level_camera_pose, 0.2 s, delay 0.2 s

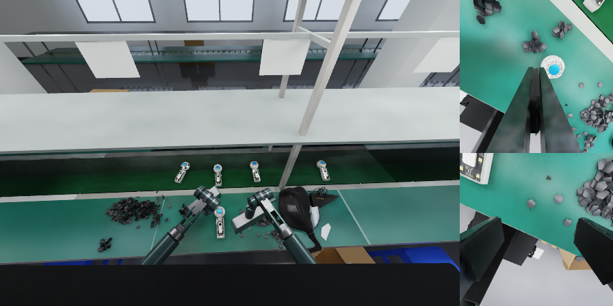R 82 831 276, -1 100 2, 88 -1 48, 64. L -117 778 362, -3 97 26, 78 -14 62, 0. Base. Camera 977, 0 72 69, 100 0 0
R520708319499600502588499548064 L471695340497597526578486562000 B500500500

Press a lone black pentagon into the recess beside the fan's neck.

R516708317500600499587501550064 L475694339499597524576485564000
